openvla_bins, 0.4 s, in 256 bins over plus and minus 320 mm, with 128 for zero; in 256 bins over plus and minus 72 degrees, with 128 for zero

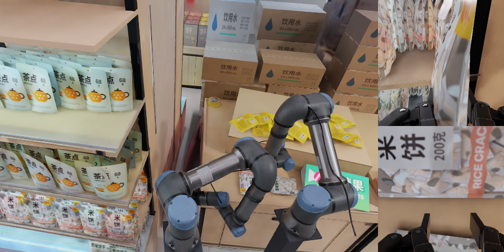R 516 338 1638, -6 77 64, 7 -64 77, 49. L -91 413 1390, -92 9 39, 26 -60 76, 36. Camera 1165, 5 -77 -64

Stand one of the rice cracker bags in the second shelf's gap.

128 128 128 128 128 128 144 118 131 121 131 112 137 104
